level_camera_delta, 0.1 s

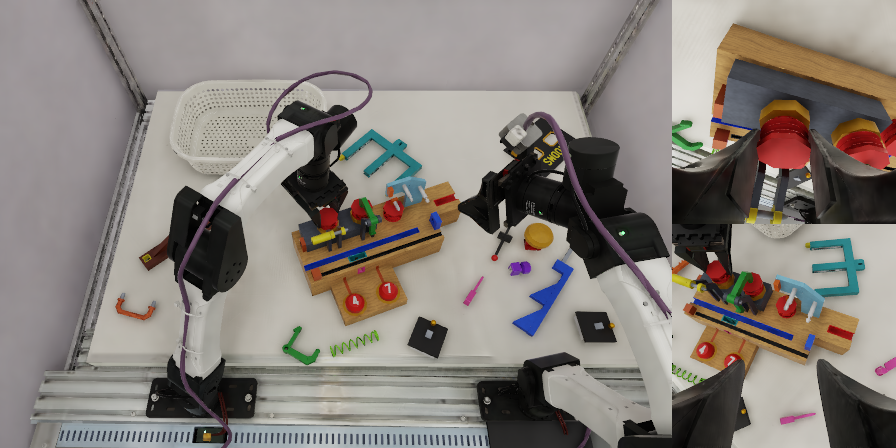R 220 665 442, -64 42 64, 73 8 68, 61. L -31 829 507, -7 99 10, 77 -1 64, 39. Camera 958, -1 86 50, 100 1 0

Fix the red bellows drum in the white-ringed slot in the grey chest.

R500500500500500500501 L505503504500534503487
